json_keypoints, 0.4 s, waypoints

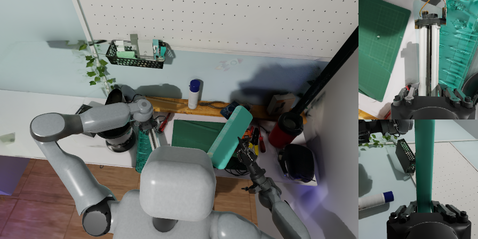R 382 -285 258, 69 57 45, -25 -40 88, 29. L 468 140 93, 15 -6 -99, -38 92 -11, 39. Camera -114 -40 1119, 56 3 -83, 9 -100 2
{"right": {"points": [300.0, -353.0, 203.8, 388.5, -275.1, 236.7, 376.2, -294.4, 279.6]}, "left": {"points": [450.8, 147.2, 211.6, 457.3, 166.9, 89.8, 479.4, 112.6, 96.5]}}

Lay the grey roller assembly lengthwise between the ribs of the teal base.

{"right": {"points": [300.1, -353.2, 203.5, 385.0, -281.0, 249.0, 380.0, -288.9, 266.7]}, "left": {"points": [435.5, 158.1, 205.7, 447.5, 161.7, 85.9, 452.1, 142.3, 87.5]}}
